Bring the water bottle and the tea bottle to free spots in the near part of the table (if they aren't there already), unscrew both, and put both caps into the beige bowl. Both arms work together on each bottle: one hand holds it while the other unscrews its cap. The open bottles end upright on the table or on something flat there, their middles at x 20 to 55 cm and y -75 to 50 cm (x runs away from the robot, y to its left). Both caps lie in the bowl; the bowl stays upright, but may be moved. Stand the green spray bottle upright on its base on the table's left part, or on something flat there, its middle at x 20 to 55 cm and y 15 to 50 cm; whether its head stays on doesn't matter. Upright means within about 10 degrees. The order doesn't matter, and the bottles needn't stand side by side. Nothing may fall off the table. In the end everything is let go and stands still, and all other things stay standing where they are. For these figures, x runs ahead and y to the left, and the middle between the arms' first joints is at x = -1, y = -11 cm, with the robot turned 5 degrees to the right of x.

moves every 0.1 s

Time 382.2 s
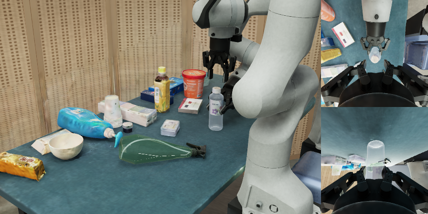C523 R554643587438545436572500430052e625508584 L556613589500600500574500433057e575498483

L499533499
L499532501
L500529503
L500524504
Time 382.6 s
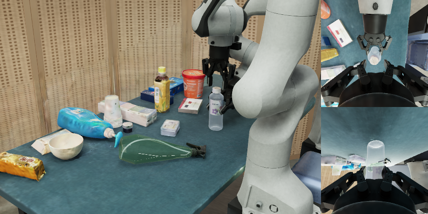C523 R554643587438545436572500430052e625508585 L555620588499600500573500432057e573499485

L500519505
L500514505
L500510504
L500508504
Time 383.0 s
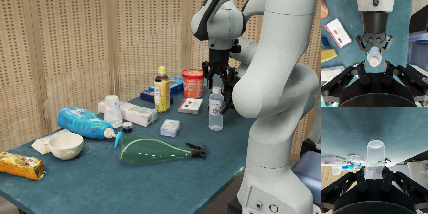C523 R554643587438545436572500430052e625508585 L555622588500600500573500432057e572499487

L500507504
L500507503
L501506503
L500504502
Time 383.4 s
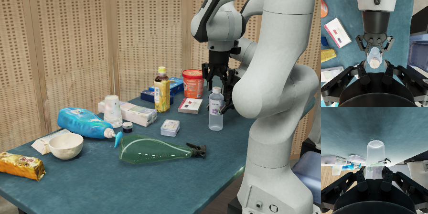C523 R554643587438545436572500430052e625508585 L555624588500600500574500433057e571500488

L500501502
L500498502
L499497502
L499497502
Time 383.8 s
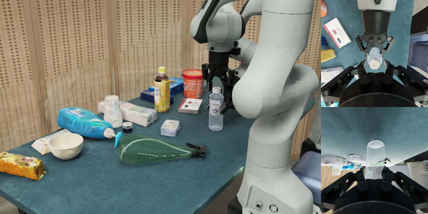C523 R554643587438545436572500430052e625508585 L556625589500600500574500433057e570500489

L499497501
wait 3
L500500498
L500500498
L500500498
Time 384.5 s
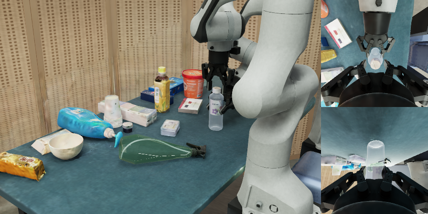C523 R554643587438545436572500430052e625508585 L555624589500600500574500433057e570500489

hold
hold
hold
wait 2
L500499500500501500460
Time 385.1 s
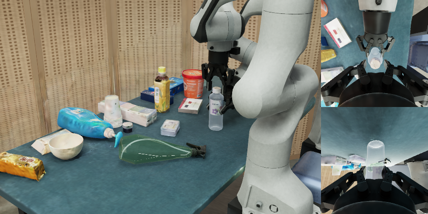C523 R554643587438545436572500430052e625508585 L555624589500600500574499433055e570500489

L500499500500501500460
L500499500500501500460
L500499500500501500460
L500499500500500500470
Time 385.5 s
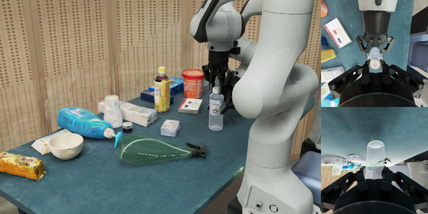C523 R554643587438545436572500430052e625508585 L555624589500600499574499433030e570500489

L500499500500500500470
L500499500500500500470
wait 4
L500499500500496500490
L500499500500492500490
L500499500500480500490
L500499500500469500490
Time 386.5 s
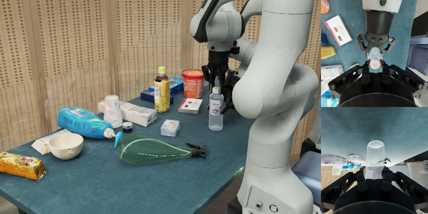C523 R554643587438545436572501430052e625508585 L555624589500600499581499441030e570500489

L500498500501456500490
L500498500501448500490
L500498500501442500490
L500497500501440500490
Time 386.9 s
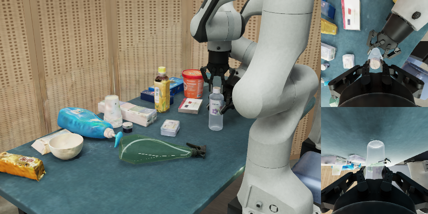C523 R554643587438545436572501430052e625508585 L555624589500600499598500481030e570500489

L500497500500439500490
L500497500500439500490
L500497500501439500490
L500496500501439501490
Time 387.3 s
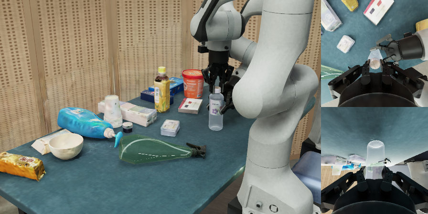C523 R554643587438545436572501430052e625508585 L555624589500600499587500549030e571500489

L500496500501439501490
L499496499501439501490
L499497499501439500490
L499499499501439500490
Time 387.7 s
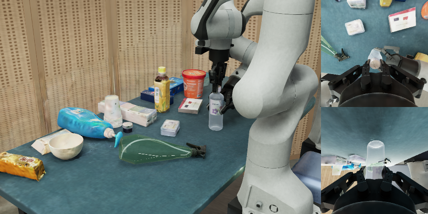C523 R554643588437545436572501430052e625508585 L555623589500600499542501591030e571500488

L499497499501447500490
L500494499501455500490
L500488499501471500490
L500483499501482500490
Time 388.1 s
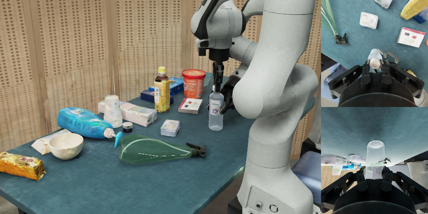C523 R554643588437545436572501430052e625508585 L555621589499600499502501600030e571499488

L499483499501491500490
L500485499501494499490
L501491498501496499490
L503496498501496498490
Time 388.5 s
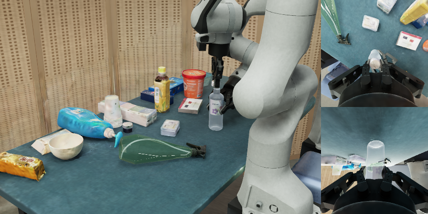C523 R554643588437545436572501430052e625508585 L554617589498600499498501600030e573499486

L505499498501497498490
L505500498501497498490
L505500498501497498490
L505500498501497498490
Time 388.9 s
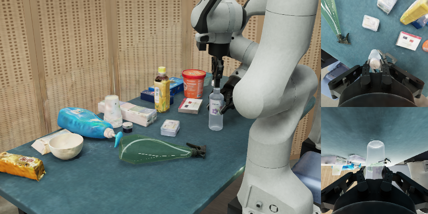C523 R554643588437545436572501430052e625508585 L554617589499600499497501600030e573499486

L504500498501497498490
L503500497
L502501497
L501501497
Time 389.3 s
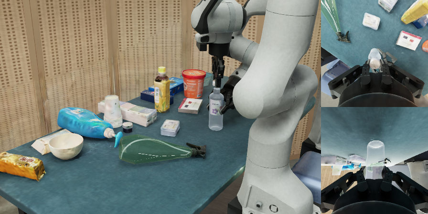C523 R554643588437545436572501430052e625508585 L555617589500600500495500600030e573499485

L500501497
hold
hold
hold
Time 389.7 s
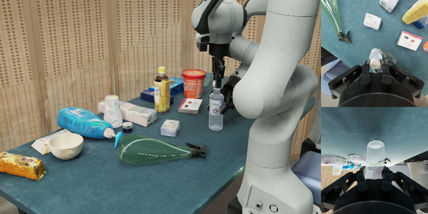C523 R554643588437545436572501430052e625508585 L555617588500600499495501600030e574499485

L500501502
L500501502
hold
hold
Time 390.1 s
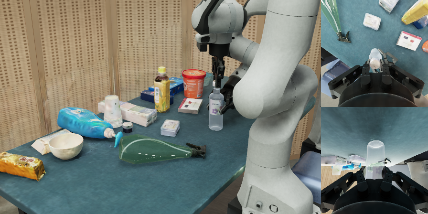C523 R554643588437545436572501430052e625508585 L555617588500600500495500600030e574499485

hold
R500501499500500499533 L497494500
R500501499500500499533 L494487498
R500501499500500499533 L476485491500505500490
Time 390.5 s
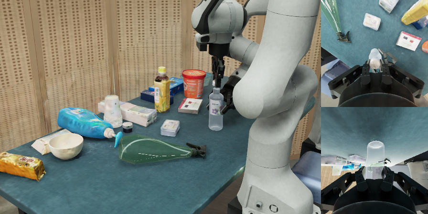C523 R555644588438545436571500430064e625508585 L554616589500600501494499600030e574499484

R500500498500500499527 L460484484499510500490
R498497497499500500515 L439492475499518500490
R497494498 L424502468498523500490
R498491500 L417511463498526499490
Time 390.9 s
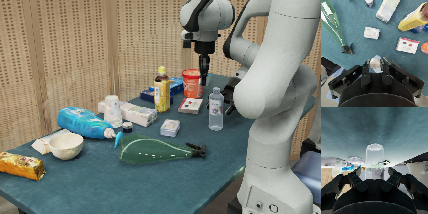C523 R555645588438546437571499430085e625509585 L538614583500600501510499600030e573498481

R500488502 L415516462498528499490
R505480507 L415518465499529500490
R511472513 L416520468499529500490
R518461520 L416522470499529501490
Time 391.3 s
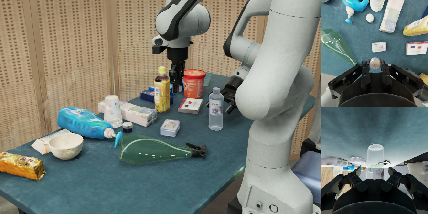C523 R556644590438547437571501430085e626508585 L513617571501600502535498594030e568498481

R524452523 L414524471498530501490
R527447525 L412524472498530501490
R527446523 L409524474497530501490
R517451523498503500500 L407523475497530501490
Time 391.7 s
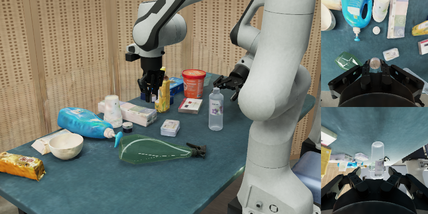C523 R562635598438547437571501430085e634504583 L493622562500600502556498583030e561499483

R506457522498505500500 L406524475497530500490
R488467523498508499500 L405524475497530500490
R474475525497510499500 L405525474497530500490
R461481530497513499500 L404525474497531500490
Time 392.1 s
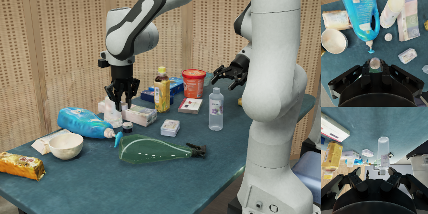C523 R561625606433545442566502425085e641502581 L469626553500600503577498564030e549503488

R451486535498515499500 L404526473497531500490
R446491536498515498500 L405526472497530500490
R444495536498515497500 L405526470496530499490
R443498537498515497500 L412524472496528499490
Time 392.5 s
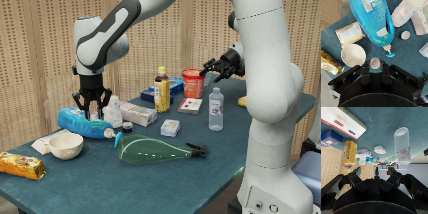C523 R546620618423545455552503415085e638503581 L441632543499600503593500537030e532512491

R442499538497515497500 L418523474496526499490
R442498538497515498500 L436520481496520499490
R442498539497516498500 L452517486496516499490
R446498536498515498500 L469512492497511499490
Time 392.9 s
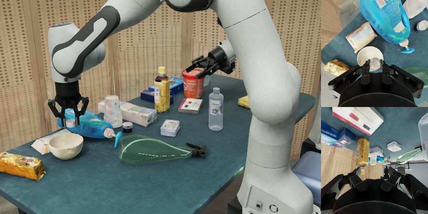C523 R531619629417545467538502407085e631505584 L424636538499600503598501521030e522520492

R450498532498513498500 L481508495497507498490
R461497524497510499500 L488506495497505498490
R470497519497508499500 L491505495497504498490
R480498512497505499500 L492506494497504499490
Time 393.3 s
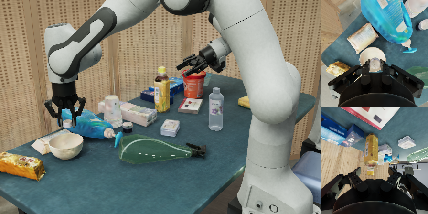C523 R521619636415545474530502404085e626508585 L422636538499600502598501519030e520521492

R487498508498504499500 L492506494497504499490
R490497505498503499500 L493507495498503499490
R492497503498502499500 L494505497
R492496502 L496503499
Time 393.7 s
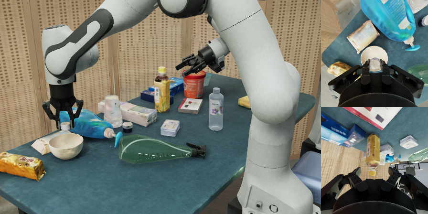C523 R520620637414545476528502404085e625509586 L420638537500600500599500516030e518523492

R492496502
R493497501
R495499501 L502498501
R497501500 L502498500
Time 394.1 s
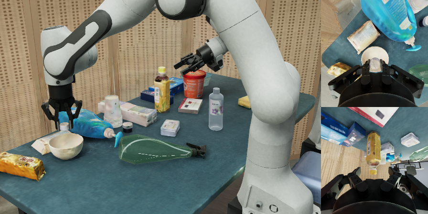C523 R518618637414546476527500404085e625509586 L420638537500600500599500516030e517524492

L502498499
L502499499
L502499499
L502499499
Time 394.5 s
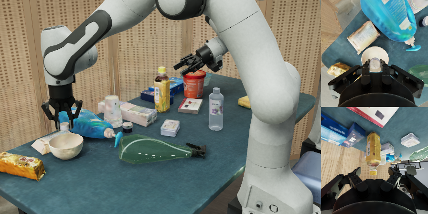C523 R518619637414546476527500404085e624509586 L420638537500600500599500516030e517524492

R501498501 L502499499
R501498501 L502499499
R501498501 L502499499
L502499499
L502499499
L502499499
L502499499
L502499499
L502499499
L502500499
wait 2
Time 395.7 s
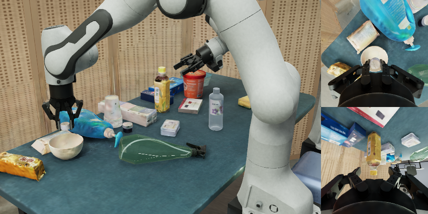C523 R518619638414546476527500404085e624509586 L420638537500600500599500516030e518523492

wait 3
R497503498 L498505501
R493506498 L498510501
R484515497 L497521503
R476524497 L495531504
R470531496 L494538505
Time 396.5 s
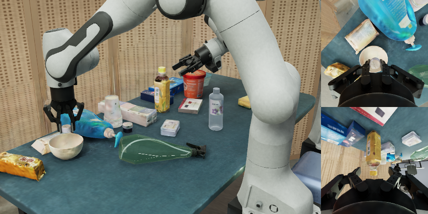C523 R516620637414545476527499404085e622510586 L421641537501600500599499516030e517524492

R468537496 L493541505
R468540496 L493540505
R469539496 L493537504
R470537496 L493531504
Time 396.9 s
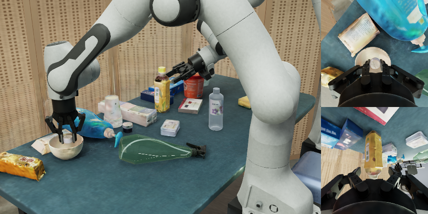C523 R508628635414545475527498404085e615516589 L422651537501600500599499516030e514528493

R471535496 L492527504
R473532496 L492521504
R475530496 L491516504
R480525497 L491512504
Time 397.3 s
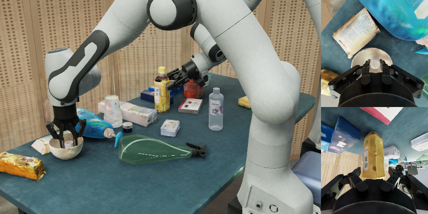C523 R502635633414545475527497404085e610521591 L422656537501600500599499516030e512530494

R484520499 L491509504
R488515500 L491507504
R491511501 L491507504
R493508500 L491507504
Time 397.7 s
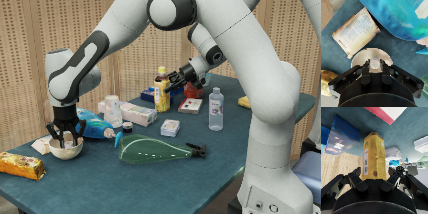C523 R500638633414545475527498404085e607523592 L422656537501600500599499516030e512531494

R494508500 L491507504
R495508499 L491507504
R496508499 L492506504
R497507499 L495504504
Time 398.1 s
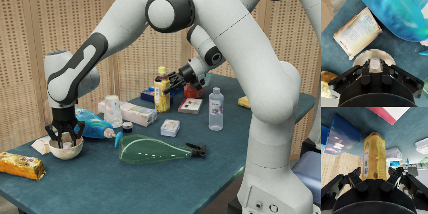C523 R499639633414546476527499404085e607524592 L420658537500600500599500516030e511532495

R498504500 L497502502
hold
L501498499
R501498501 L501497499
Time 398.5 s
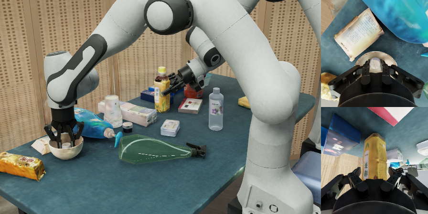C523 R499640633414546476527500404085e606525592 L419658538500600500599500516030e511533496

R501498500 L502498499
R501498500 L502498499
R501498500 L503498499
R501498500 L503498499
R501498500 L503498499
R501498500 L503498499
R501498500 L503498499
R501498500 L503498499
R501498500 L503498499
R501498500 L503498499
R501498500 L503498499
R501498500 L503499499
R501498500 L502500499
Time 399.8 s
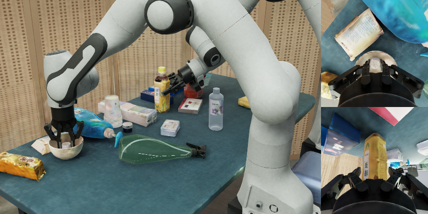C523 R499640633414546476527500404085e606525592 L419658538500600500599500516030e511533495

R501498500 L502500499
R502499500
hold
hold
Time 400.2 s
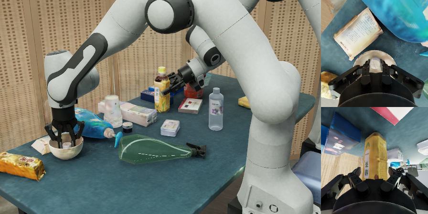C523 R499640633414546476527500404085e606525592 L420658538500600500599500516030e511533495

hold
R502500499
R501500498
R501500498499500500460 L499501500500500500514
R501500498499500500460 L499501500500500500510
R501500498499500500460 L499501500500500500510
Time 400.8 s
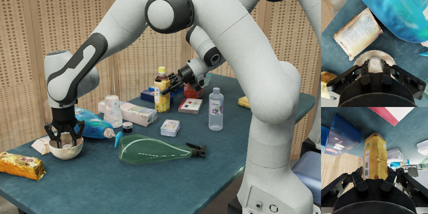C523 R499640633414546476527500404069e606525592 L420658538500600500599500516039e511533495

R501499499500500500460
R500499499500500500460
R500499499500500500460
R500499499500500500460
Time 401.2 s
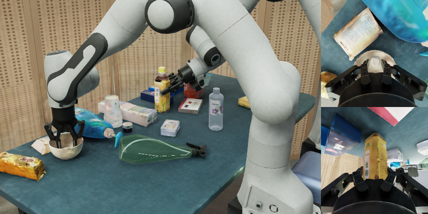C523 R499640633414546476527500404067e606524592 L420658538500600500599500516040e511532495

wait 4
R500494499 L499495500
R501489498 L499490500
R504479493500499500490 L500475501
R507468490500498501490 L501460501
R518465476500493501490 L511448508500503500500
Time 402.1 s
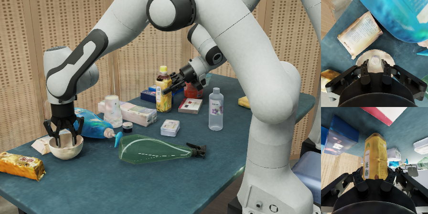C523 R501638631415546476527500404067e608522591 L419652538500600500599500516040e513530495

R529465463500488501490 L521441515500504500500
R537466453500485500490 L541443528500508500500
R541465448499483501490 L559447537500511499500
R540480451499483501490 L572454544499513499500
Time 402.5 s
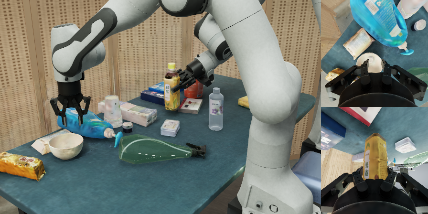C523 R511632619419547465539500408067e616514587 L427636546500600501600500509040e522521494

R537495455499484502490 L578458545499514499500
R526508468499488502490 L580464545499514500505
R517516479500491503490 L580468544499514500505
R506516491500494503490 L580473543499514500507
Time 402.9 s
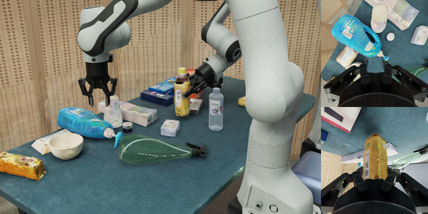C523 R520635609423548457548498412067e619511585 L449625562500600501600500495045e534512495

R499515498500495503490 L579477543499514500500
R493513503500496504490 L578480544499514501500
R491513505500497504490 L578481545499515501500
R489509506500498504490 L577481546499515501500
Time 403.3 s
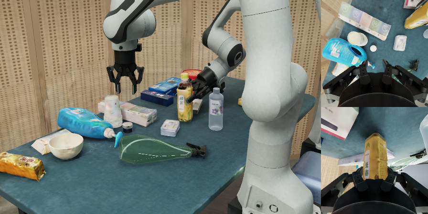C523 R523639607424548456550498413067e618513586 L472619578501600501598500481048e544507495

R487506507500498504490 L577480546499515500500
R486502508500498504490 L575479546499514501505
R486502508500499504490 L574478546499514501505
R486502508500499504490 L573476546499514501506
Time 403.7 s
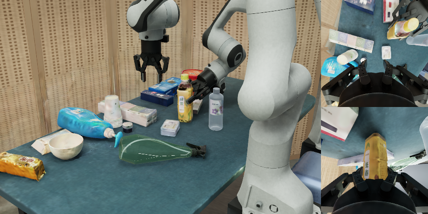C523 R523640607424548455550498413067e617513586 L496614593500600500594500466052e551505497

R486502508500499504490 L572473546500514500500
R486502508500499504490 L564473545500513500500
R488502507500499504490 L557473543500512500500
R491502506 L541479533499509500500
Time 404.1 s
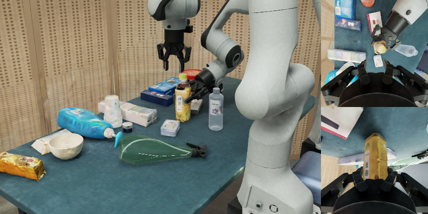C523 R520640608424546455551500414067e616514587 L516607605500600500589500454054e556505499

R495502504 L529485525499507500500
R499502501 L514492516499504500500
R501502500 L505497510
R502502499 L500500507
